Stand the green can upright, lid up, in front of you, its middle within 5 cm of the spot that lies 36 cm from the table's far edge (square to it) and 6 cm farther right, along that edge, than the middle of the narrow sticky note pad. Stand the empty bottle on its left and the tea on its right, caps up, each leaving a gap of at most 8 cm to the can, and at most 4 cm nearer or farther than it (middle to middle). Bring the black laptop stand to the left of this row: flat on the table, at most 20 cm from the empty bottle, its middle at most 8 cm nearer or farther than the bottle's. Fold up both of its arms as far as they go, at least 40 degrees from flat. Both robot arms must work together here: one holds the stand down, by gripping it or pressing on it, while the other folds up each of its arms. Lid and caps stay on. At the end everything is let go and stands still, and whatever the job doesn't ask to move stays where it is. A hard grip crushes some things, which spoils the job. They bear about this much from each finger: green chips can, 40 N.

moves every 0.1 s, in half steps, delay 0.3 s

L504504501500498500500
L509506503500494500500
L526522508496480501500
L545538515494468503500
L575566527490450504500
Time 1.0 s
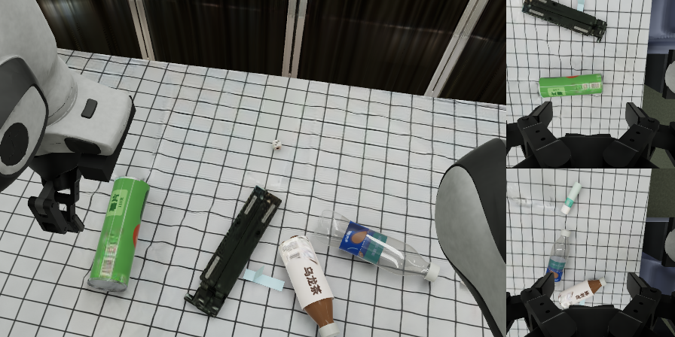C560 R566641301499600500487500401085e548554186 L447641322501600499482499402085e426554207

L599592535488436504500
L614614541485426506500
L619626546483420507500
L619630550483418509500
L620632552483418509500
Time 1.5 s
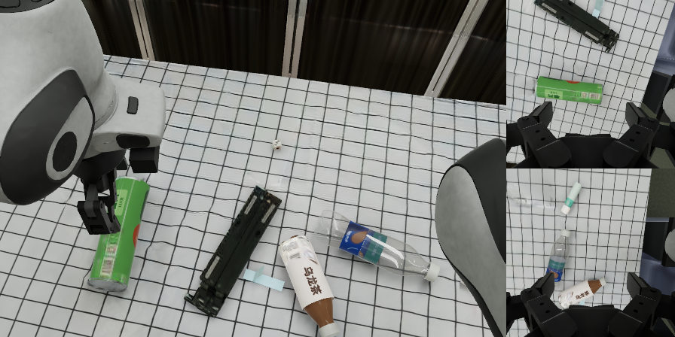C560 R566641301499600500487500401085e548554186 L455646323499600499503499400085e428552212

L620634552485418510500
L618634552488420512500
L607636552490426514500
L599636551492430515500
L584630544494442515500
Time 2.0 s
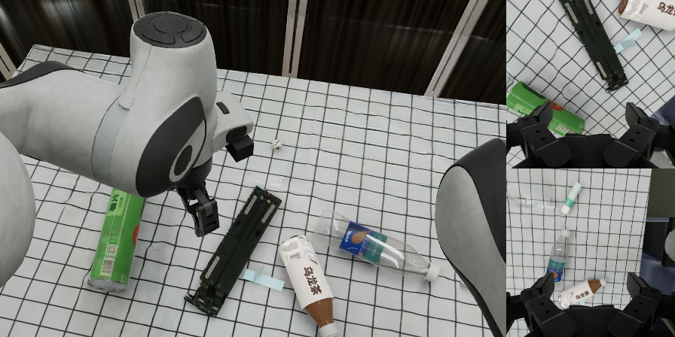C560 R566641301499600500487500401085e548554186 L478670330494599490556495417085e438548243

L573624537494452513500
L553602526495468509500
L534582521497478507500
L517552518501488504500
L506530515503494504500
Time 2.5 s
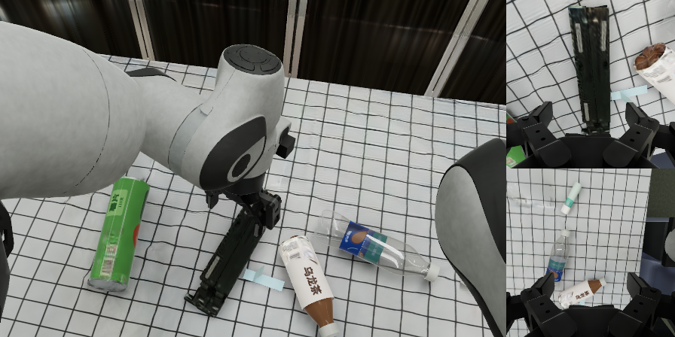C560 R566641301499600500487500401085e548554186 L494692336491598483584499446085e444554272

L502514512
L501508508
L501506506
L501508506
L501508506
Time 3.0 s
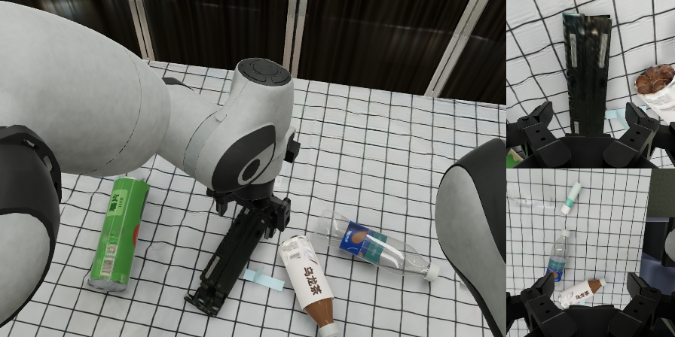C560 R566641301499600500487500401085e548554186 L497700338491598481588499452085e447559282

L501508506
L501508504
L502506502
L502506502
L502506502
L500504502
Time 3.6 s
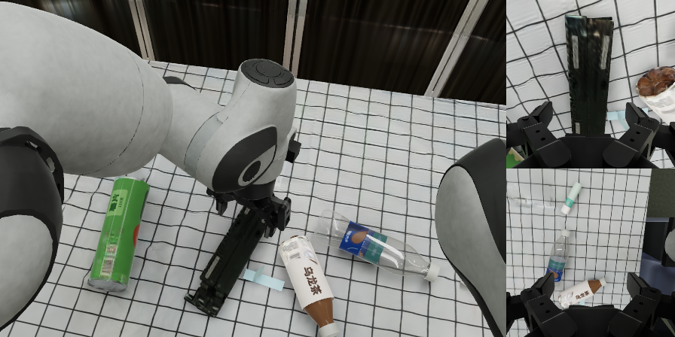C560 R566641301499600500487500401085e548554186 L497700338490598482588501452085e447559282

hold
hold
hold
hold
hold
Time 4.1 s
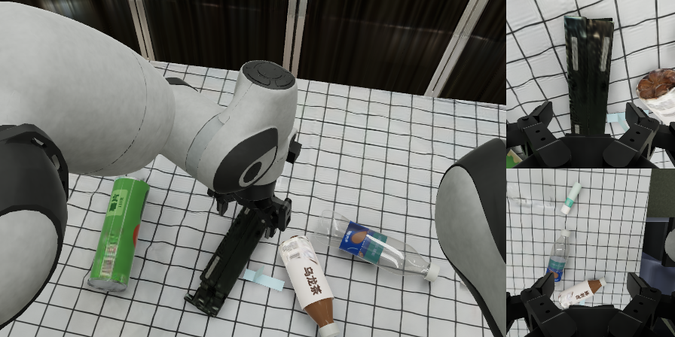C560 R566641301499600500487500401085e548554186 L497701338490598482588501452085e447560283

L500500500
L500502498
L498510498
L495518497
L493534493
L493544491
L492552487
L492554485
L494546485
L494536487
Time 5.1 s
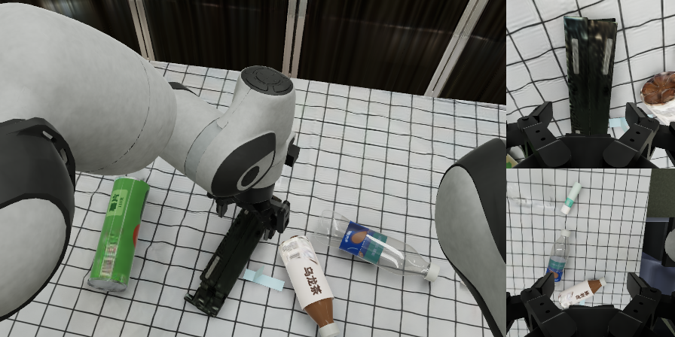C560 R566641301499600500487500401085e548554186 L496704339490598483588501452085e448561284

L494522489
L495512493
L495504495
L495500495
L497500494
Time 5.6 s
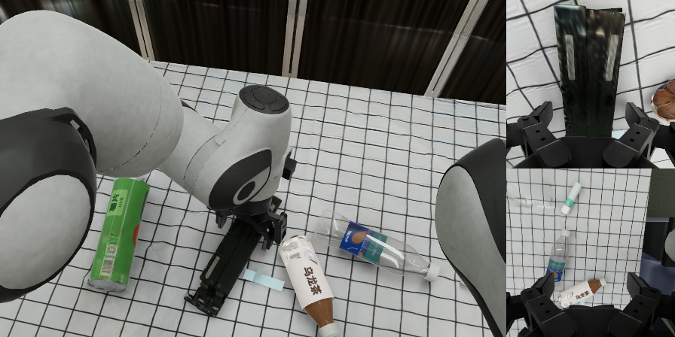C560 R566641301499600500487500401085e548554186 L496713337490598482588500452085e449565289

L497500494
L495500495
L495498495
L495498497
L498496498
L498494498
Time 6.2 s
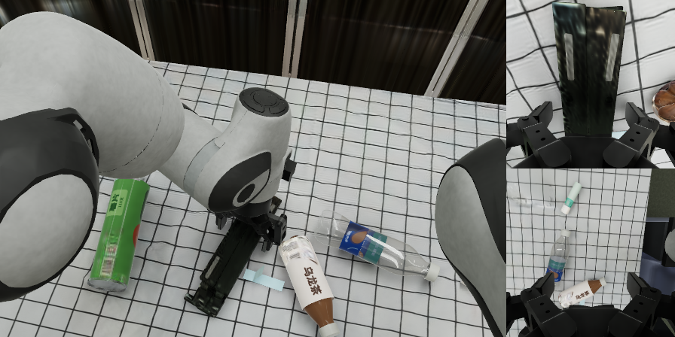C560 R566641301499600500487500401085e548554186 L496713337490598482588500452085e449565289

L498494500
L498494500
L498494500
L498496498
L498496498
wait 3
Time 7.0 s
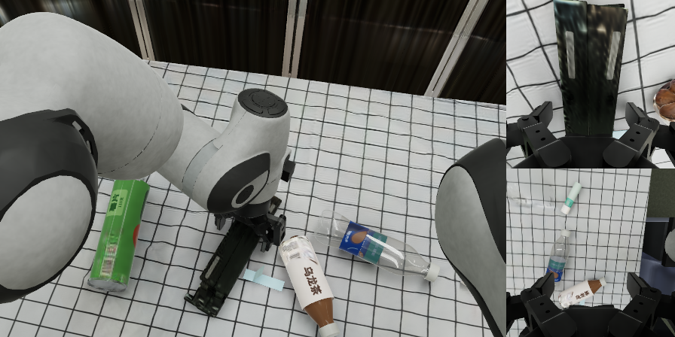C560 R566641301499600500487500401085e548554186 L495713337490598482588501452085e449565289

hold
hold
L502502500498500500460
L502500500498500500460
L502500500498500500460
L502500500498500500460
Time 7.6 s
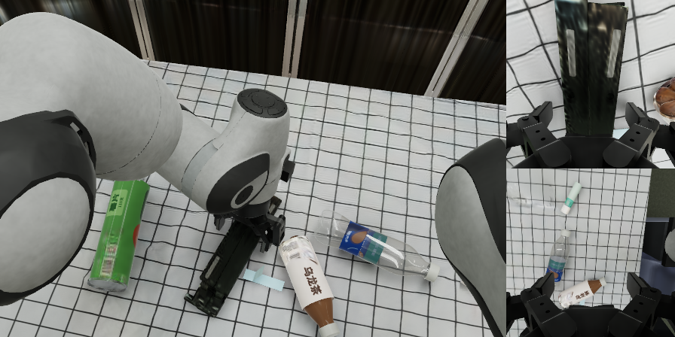C560 R566641301499600500487500401085e548554186 L495713337490598483588501452084e449564288

L502500500498500500460
L502500500498500500460
L502494500498500500460
L502488500
L502468500
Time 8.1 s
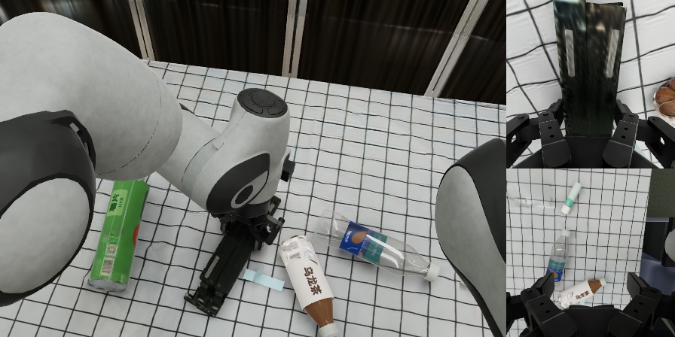C560 R566641301499600500487500401085e548554186 L495713337490598483588501452055e449564288

L502450500
L504442501
L506440501
L508454497
L507470495
L505484493
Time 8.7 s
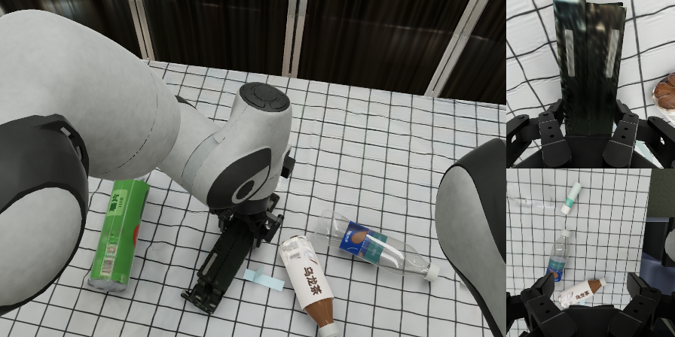C560 R566641301499600500487500401085e548554186 L494709337488598483587502452055e449563286

L505492491495500495490
L505494491495500495490
L505494491495500495490
L503494493
L501494496
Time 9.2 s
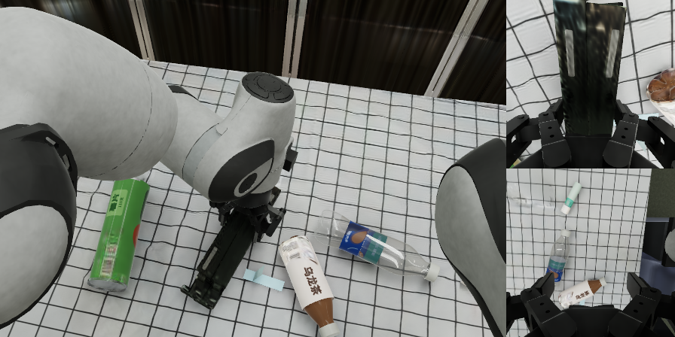C560 R566641301499600500487500401085e548554186 L495705338487598484588503452055e448561283

L498494498
L496496499
L498496498
hold
hold
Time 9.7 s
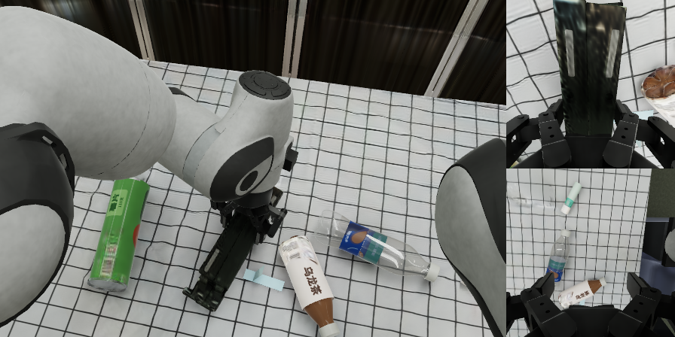C560 R566641301499600500487500401085e548554186 L495704337490598482588500452055e448561283

hold
hold
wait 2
R496502503500498502460 L497500505500498500490
R491504506501494504460 L493500509500496500490
R470512515504480515460 L476494528500482500490
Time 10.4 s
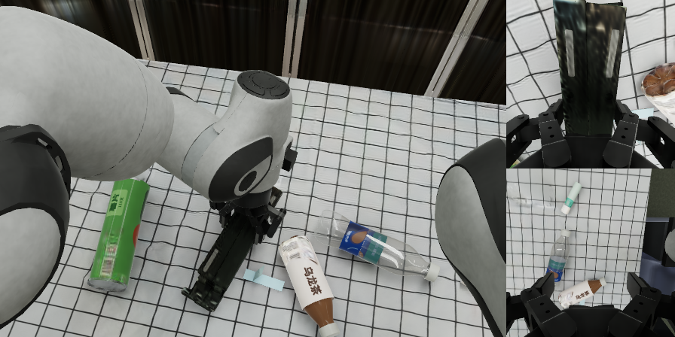C560 R566641301499600500487500401085e549554186 L495704336490598482588500452055e447560283

R449520526506468525460 L460490545500470500490
R414536546511448543460 L433486575502452502490
R388554560515434554460 L415482601503436504490
R366574574520424562466 L401486619501424504490
R357586581524422563482 L397492628500418502490
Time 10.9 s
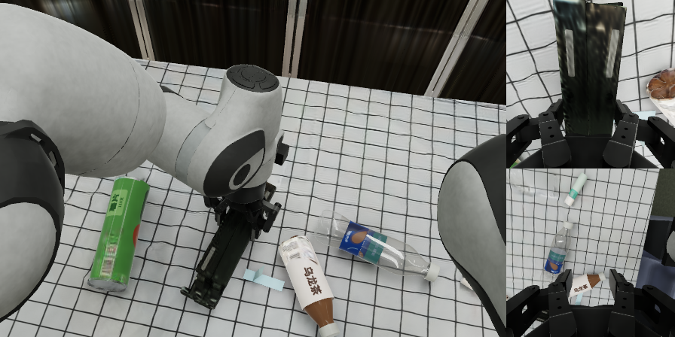C560 R563641303493600502497502400040e551554187 L492703339492598481591499459055e446560283

R354596586529426558495 L397504630498414502490
R354600588534432551500 L401518631498414502490
R356600589539440542500 L412540623496418503490
R357600593542446534500 L421556618496424503490
R359600597544454523499 L444568596496440503490
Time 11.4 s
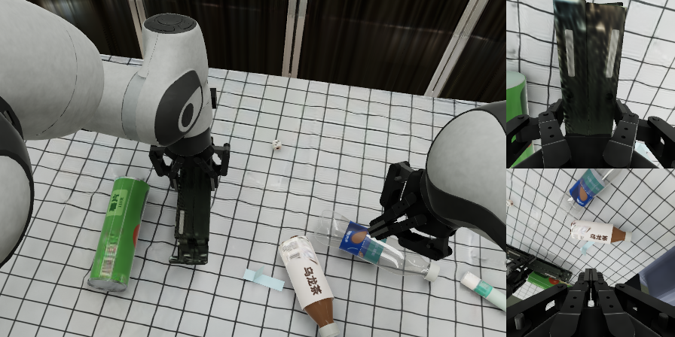C560 R537651314452587506538527411002e562549202 L472698359502598480600499505055e440561286

R362602601547460517499 L460574577496454503490
R364608600548466507499 L482572553496470503490
R366614600548468498499 L494568537498482502490
R368618598547472491499 L500558528501488504490
R367620594546476487499 L502548524503492504490
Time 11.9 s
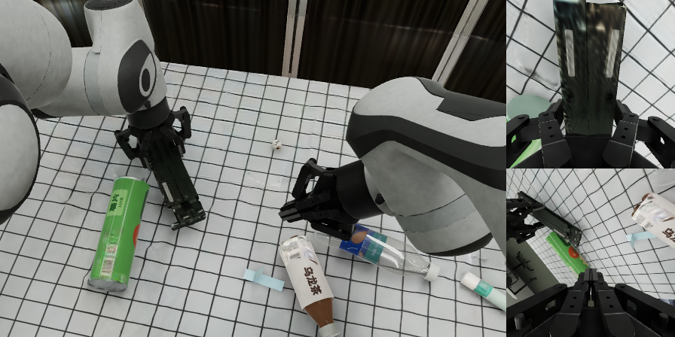C560 R510666328430570510552561439002e556548231 L457704375509598481591499542055e436567295

R385618583540480484499 L501538522503492504490
R402616572534484483499 L501530522503494504490
R436600555524490484499 L499524522503494504490
R460586543517494489499 L499522522503494504490
R481560531511498492499 L499522522503494504490
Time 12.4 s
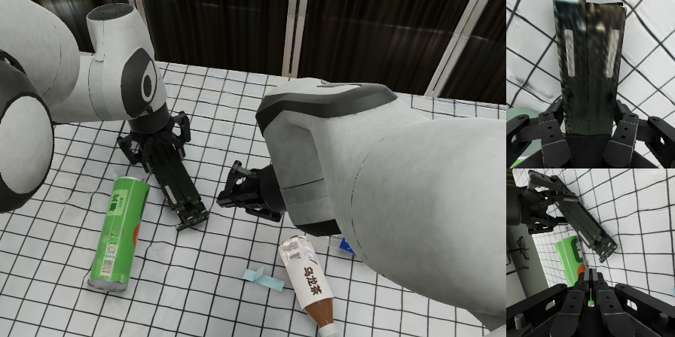C560 R486684342429568519561573469002e538556253 L457710376510597480589500546055e436572300

R494540523507500495499 L499524520503494504490
R499524516505500495499 L501522518503496504490
R498514512 L500520512
R498512511 L499512508
R500512510 L499502504
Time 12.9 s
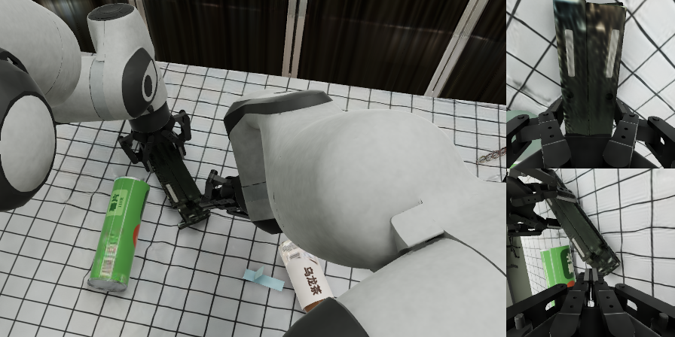C560 R479696347431570521566572477002e529563262 L457711378510598481588500547055e436573300

R499514508
R499514506
R497512505 L496500499
R496510503 L496500499
R496504503 L496500499
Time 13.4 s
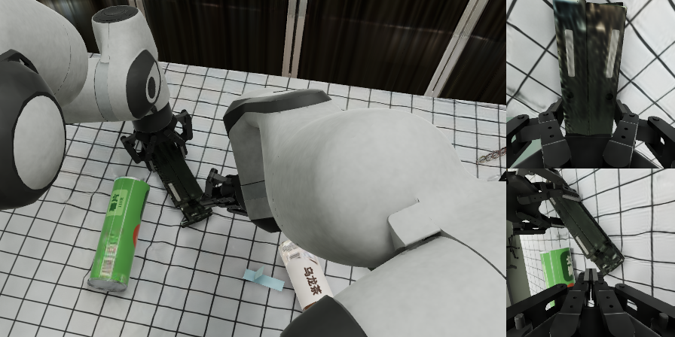C560 R479696348432570522566572478002e529564262 L457713379510598482588500548055e436574302

L496500499
L496500499
R500496498 L496500499
R502496498 L496500499
R502498498 L496500499
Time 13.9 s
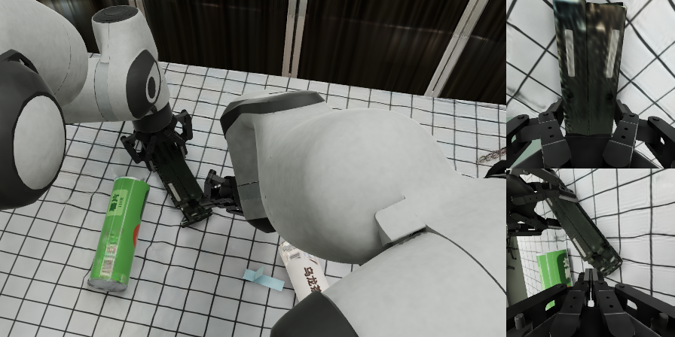C560 R479698349433570522567571478002e528565264 L457713379510598482588500548055e436574302

R502498498
R502498498
R502498498
R502498498
R502498498
R502498498
R502498498
R502498498
R502498498
R502498498
R502498498
R492508501 L500500498500500500529
R481518507 L500500498500500500529
R467536511 L500500498500500500529
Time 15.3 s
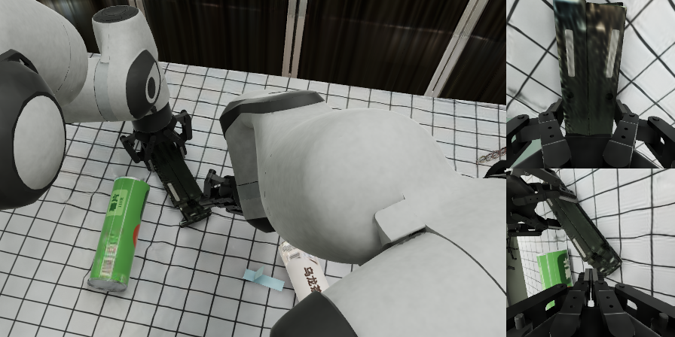C560 R479698349433570522567571478002e528565264 L457713379509598482588501548055e436574302

R454554515 L502498498500498500522
R454562519 L506498499498498498509
R461564520 L506496501
R473554520 L503492508493500493500
R483542521 L500488514487500492500
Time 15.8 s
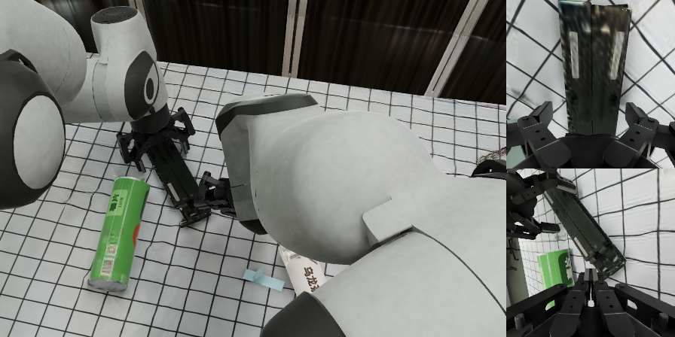C560 R475700349432570523566572478002e526566265 L456713379508598482588501548084e436574302

R489530520 L494482527477500485500
R493522517 L488478540473500482500
R492518515 L486484553468500475500
R494518513 L491492558465500471500
R494518511 L497504561464500467500
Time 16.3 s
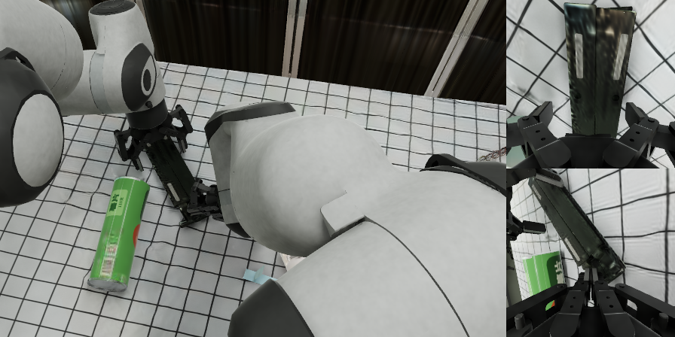C560 R472707349432570522567571477002e522571268 L455712379509597478588503548084e436575302

R494520511 L504512562464500465500
R495520509 L509516557470500466500
R495520509 L514516552475500470500
R495520507 L517510542484500474500
R495520507 L518510536490500477500
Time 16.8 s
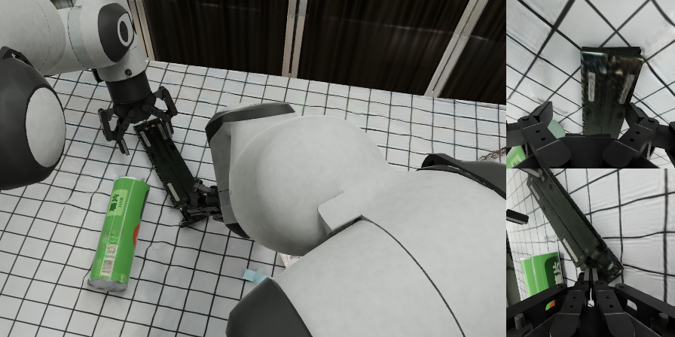C560 R472708349432570522567571478002e522572269 L448709386517589457587507548084e430588312

R495520507 L518508527495500481500
R495522505 L517504520499500482500
R497522505 L517502518499500484500
R496524503 L516498514501500484500
R496524503 L516498514501498484500
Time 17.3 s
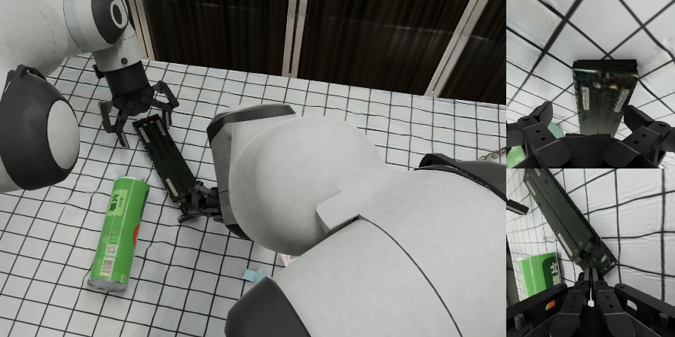C560 R472709349433570523567571478002e522572269 L448711390522583448588507548084e428602318

R496524503 L514498510500498486500
R496524503 L511498504498500490500
R496524503 L512494500499502492500
R496524503 L512490498
R496524503 L508490499
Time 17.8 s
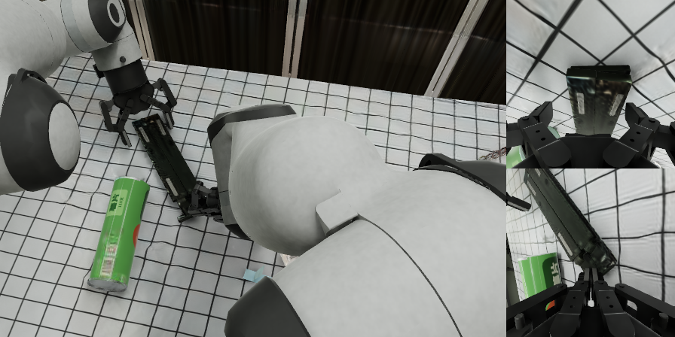C560 R472709349432570523566571478002e522572269 L448712392526582449587503548084e428604319

R496524503 L502490498
R496524503 L498494498
R496524503 L497498496
R496524503 L497498496
R496524503 L497498496
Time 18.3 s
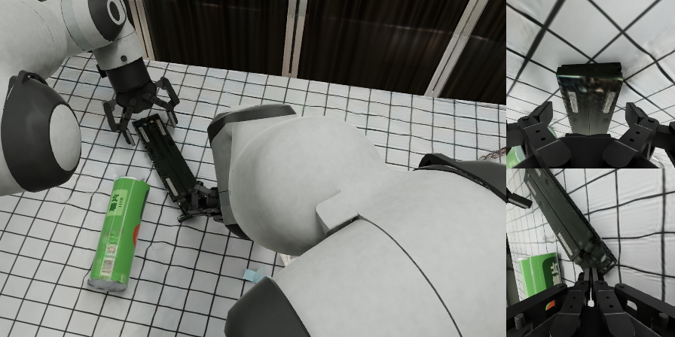C560 R472709349432570523567571478002e522572269 L450712393528581448588500548084e427605319

R496524503 L497498496
R496524503
R496524503
R496524503
R496524503
R496524503
R496524503
R496524503
R496524503
R496524503
R496524503
R496524503
R496524503
R496524503
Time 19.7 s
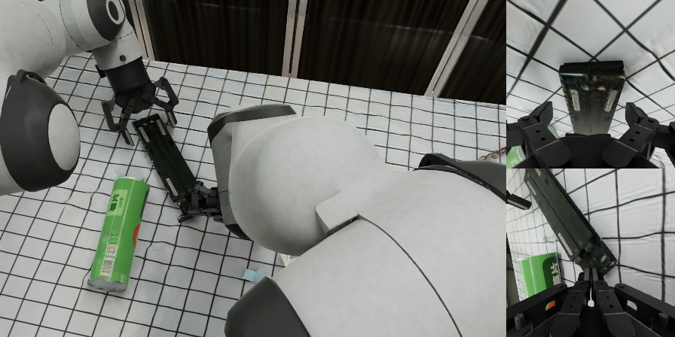C560 R472709349432570523567571478002e522572269 L450711392528581448588500548084e427605319

R496524503 L502504502
R498528500 L502502502500500500460
R498532500 L502502502500500500460
R500538498 L502502502500498500460
R501544496 L502502502500498500460
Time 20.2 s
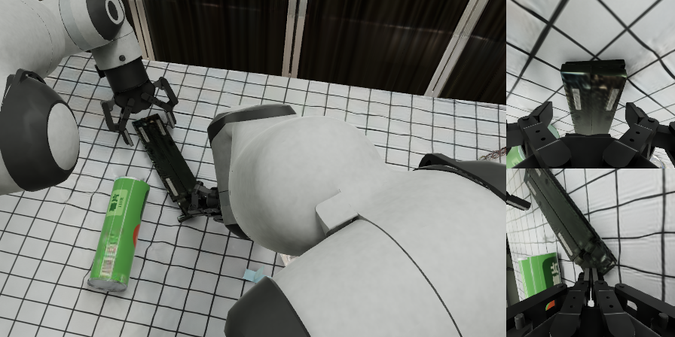C560 R472709349432570523567571478002e522572269 L449711392528581448588501548084e427604319

R503550493 L500502502500500500460
R503556491 L502502502500500500460
R503556491 L502500502500500500460
R503556491
R503556491 L502498502502500502490
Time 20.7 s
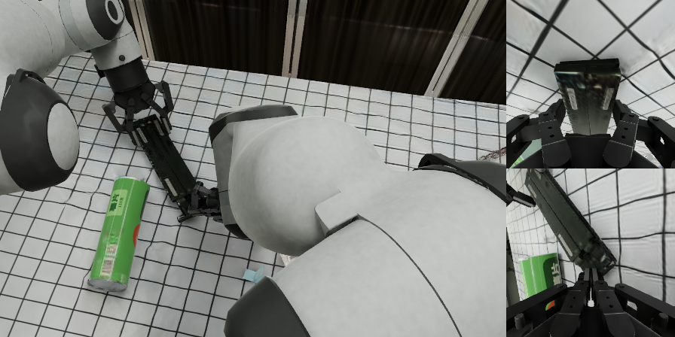C560 R472709350432569524566572479002e522572269 L449711392528581448588500548055e427604319

R503556491 L502496502505500503490
R505556491 L502486502511500506490
R503556491 L502474500518500509490
R503556491 L504458497525500514490
R505556491496498499499 L505444495531500519490
R505556491496498499499 L507430491538500522490
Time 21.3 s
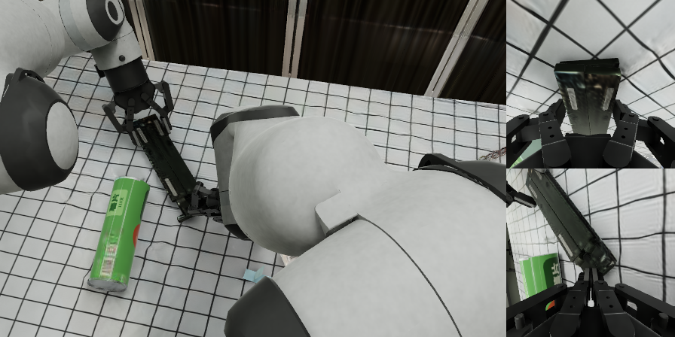C560 R472709350432569525566572479002e522572269 L449711392528582449588500548055e427602318

R505556491493496497499 L508420485543500526490
R502556489493496497499 L510414476545498529490
R502556489493496497499 L511410470547498531490
R502556489493496497499 L514410463548496533490
R502556489493496497499 L518410459547496531490
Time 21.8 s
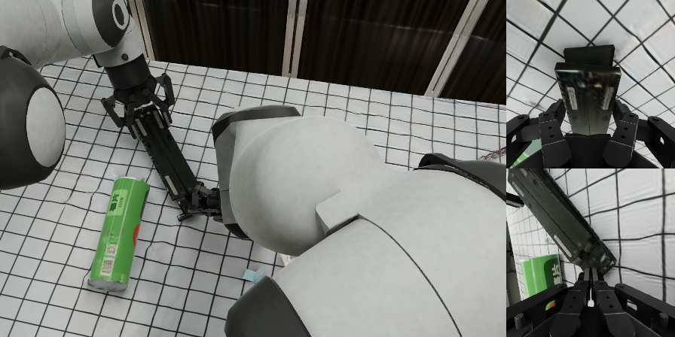C560 R472709350432569526565573479002e522572269 L450703392520592466588499547055e431585309

R502556489493496497499 L519414456547496529490
R502556489493496497499 L521418452545498527490
R502556489493496497499 L521426454543498526490
R502556489493496497499 L521432454540498524490
R502556489493496497499 L520444458534498521490
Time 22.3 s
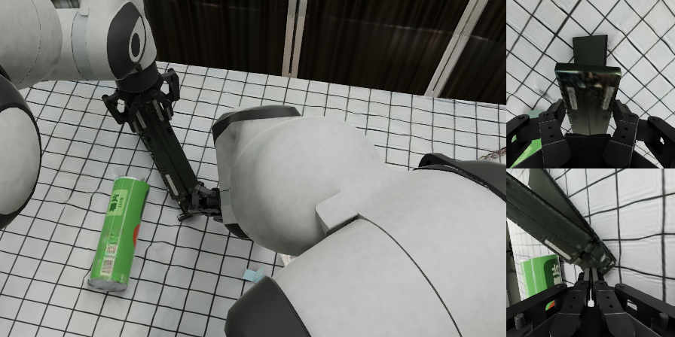C560 R472709350432569526565573479002e522572269 L453690387504600493588500547055e437565292

R502556489493496497499 L516450463529500518490
R502556489493496497499 L512462472520500513490
R502556489493496497499 L509470480516500510490
R502556489493496497499 L504476489509500507490
R502556489493496497499 L503482493507500507490
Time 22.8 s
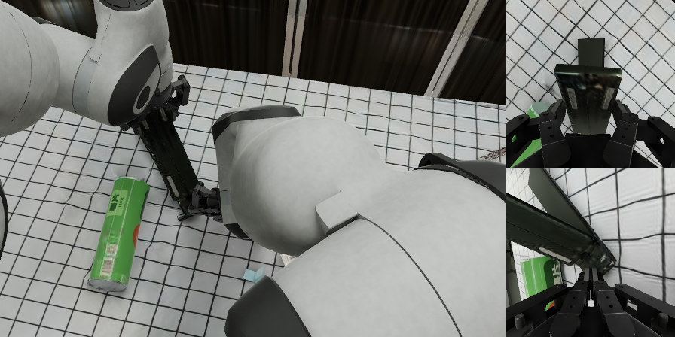C560 R472709350432569526565573479002e522572269 L457682380491599515587500549055e439555277

R502556489493496497499 L502484498505502505490
R502556489493496497499 L502486498505502505490
R502556489493496497499 L502486500505502505490
R502556489493496497499 L502486500505502505490
R502556489493496497499 L500486500505502505490
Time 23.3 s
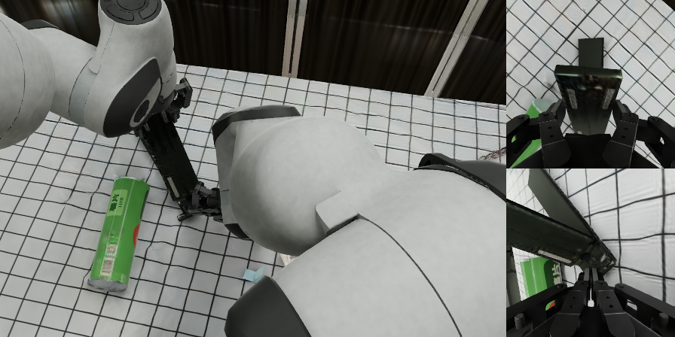C560 R472709350432569526565573479002e522572269 L457680378490598518587500549055e439554273

R502556489493496497499 L498488500
R504556489493496497499 L496490503
R504556489493496497499 L496492503
R504556489493496497499 L494494503
R504556489493496497499 L495496505
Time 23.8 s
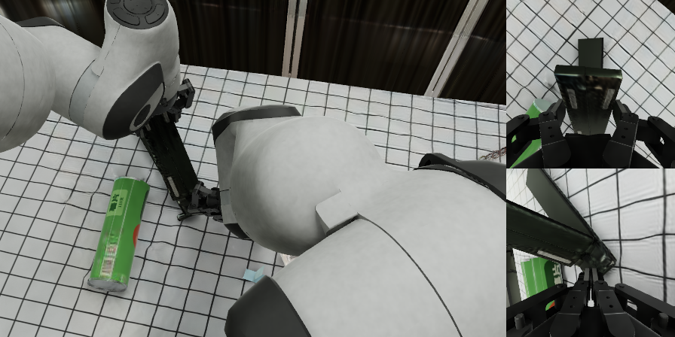C560 R472709350432568526565573479002e522572269 L458679378488597520587501549055e439553272

R506556489493496497499 L497496505
R506556489493496497499 L497496505
R508556489493496497499 L499496504
R508556487493496495499 L499498504
R510556486493496495499 L499498504
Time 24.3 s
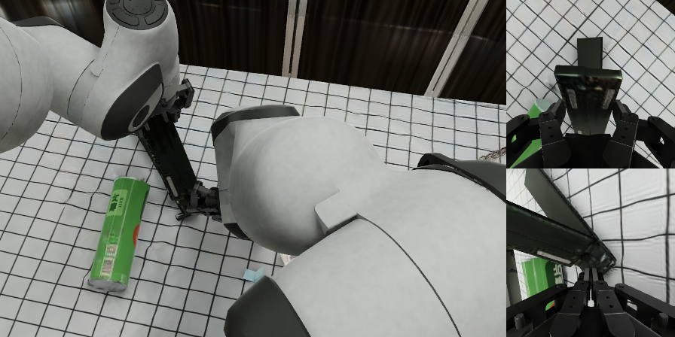C560 R472709350431568525565573479002e522572269 L458679378488597521587501548055e439553272

R510556486493498495499 L499498504
R510556486493498495499 L501498504500500500530
R510556486493498495499 L501498504500500500530
R510556486493498495499 L501496504500500500530
R510554486493496495499 L502498502500500500522
R512552486493496495499 L507508493496500499510
R512548486493496495499 L508516487
R516532485493496495499 L513504482
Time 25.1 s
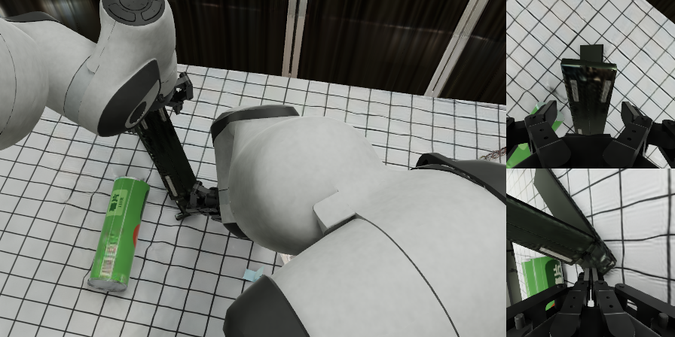C560 R471709350431568525565573479002e522573270 L457676379488597522587500549080e438553271

R520516483493496495499 L517490477
R527488482493496495499 L521466466
R533460479493496495499 L524446458
R549432474495494495499 L509430452
R558404473499492496499 L492422449
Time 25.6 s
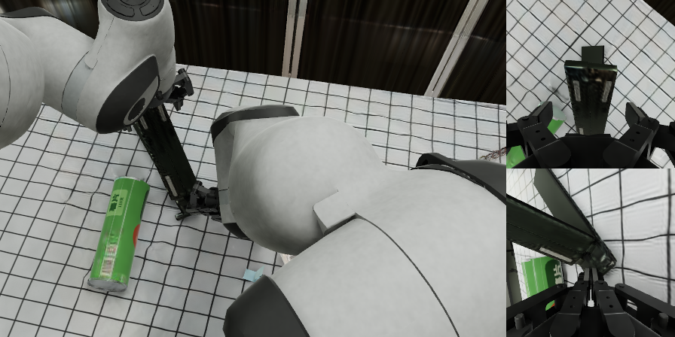C560 R471709350431568525565573479002e522572269 L456674379487597522587501549084e438552269

R584390471507482495499 L457420448
R606390465515472494499 L432422452495500495500
R637406456523458490499 L402424457495500493500
R656422447531446489499 L387424461497500492500
R669438441532438487499 L387428465496500490500
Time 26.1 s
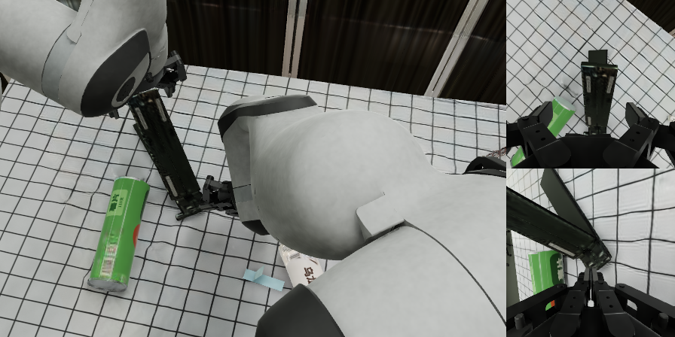C560 R480700349434571523570570486002e528566265 L453659374485596522587503549084e434548257

R675448438534432487499 L394432468496500490500
R673454438534430485499 L419446472496502490500
R667458439534428485499 L440458477496502490500
R665464442531428481499 L471478484494502491500
R663468442531426481499 L494494491494502491500
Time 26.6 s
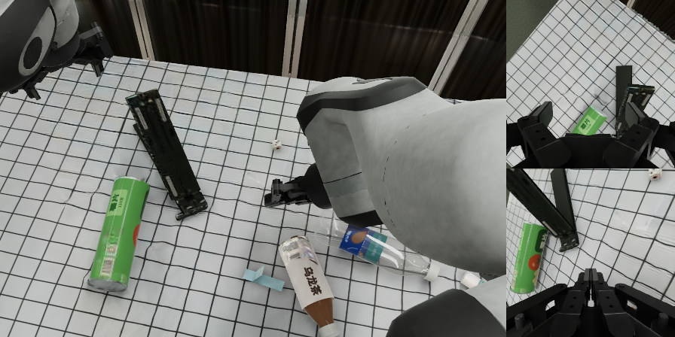C560 R511690344437576516577559525002e542556256 L429641370484596522587503549084e428547243

R659478443527428480499 L512506498495502493500
R655484443523430480499 L518512501495502493500
R632500451517438481499 L518514501495502493500
R611510458514446484499 L519514503497502492500
R574518470506462489499 L521514503497502492500
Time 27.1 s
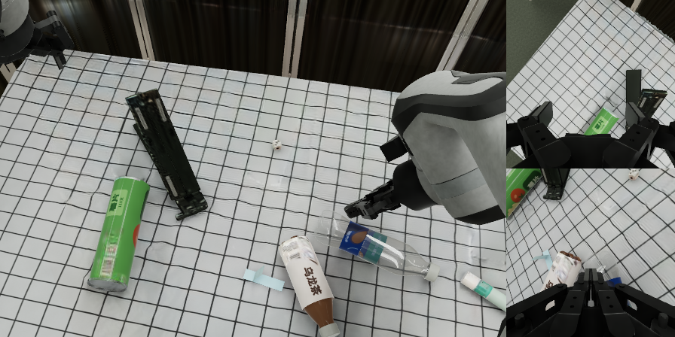C560 R542687338443582507565540565002e552553252 L420635367484596522587503549084e426547237

R547526478501472494499 L521514503497502492500
R526526484497482496499 L517514503497502492500
R516526487493488497499 L511512504
R513520490493492497499 L505512503
R511512494493494497499 L501508504
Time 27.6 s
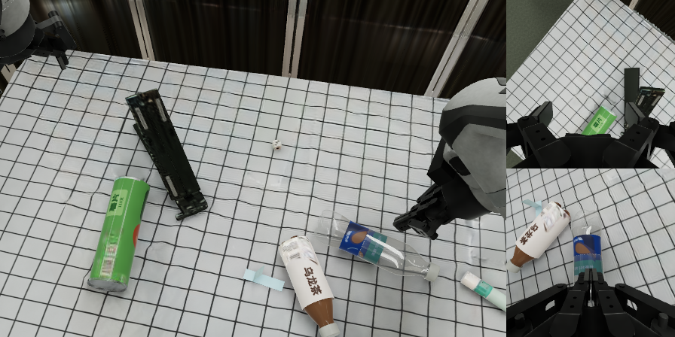C560 R562689333451587502546524585002e557553251 L422635367486597522587501549084e426547237

R510508496494494499499 L499504504
R510506496494494499499 L499498504
R509506494494494499499 L499496504
R507506495494496499499 L499496504
R505504495 L499496504
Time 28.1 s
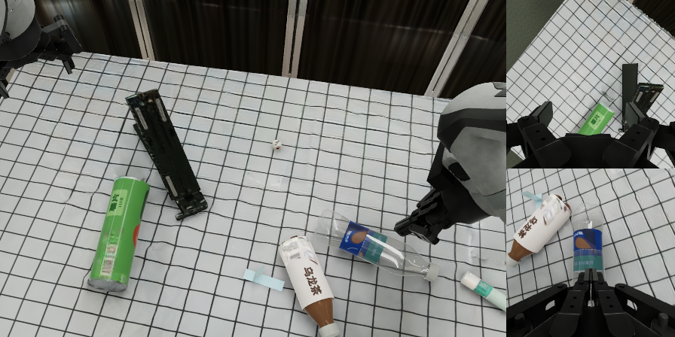C560 R563691332452587500544524586002e556554253 L423637367488597520588501548084e427547238

R504502497
hold
hold
R498496500
R498496498
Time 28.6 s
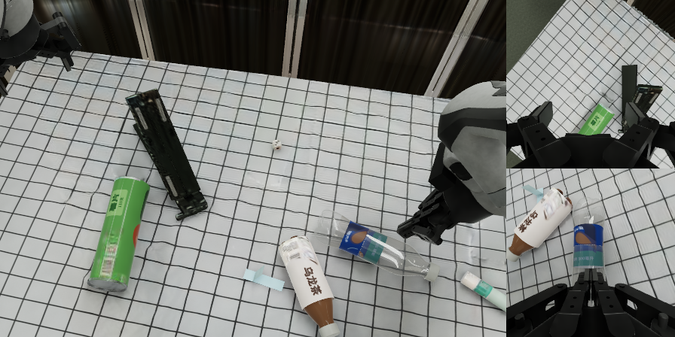C560 R564692331452588497542526587002e556555255 L423636367488597521588500548084e427547238

R498496498
R498496498
R498496498
R498496498
hold
hold
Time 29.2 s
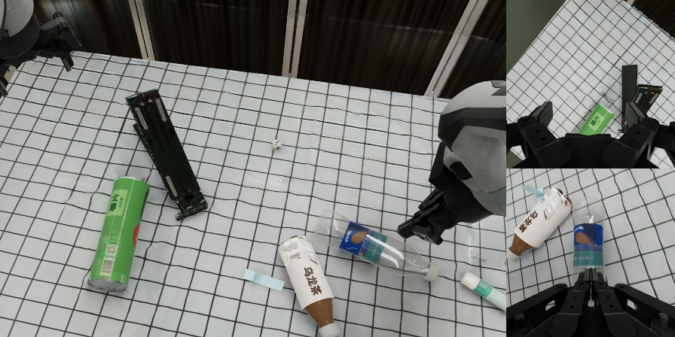C560 R564692331452588496542527587002e556555255 L423636367488597520588500548084e427547239

hold
hold
hold
hold
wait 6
R497502496
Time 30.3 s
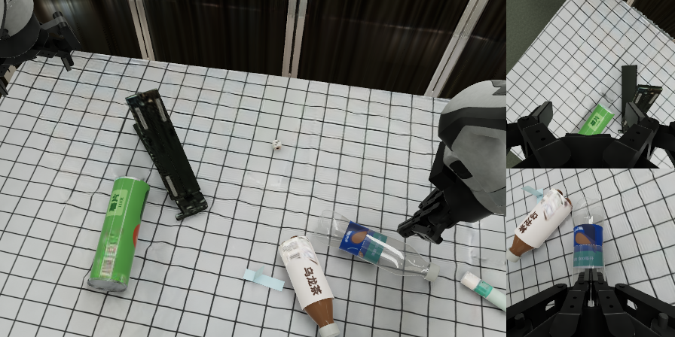C560 R564691332452588497543527587002e556554254 L423636368488597521588500548084e427547239

R497502496
hold
hold
hold
hold
hold
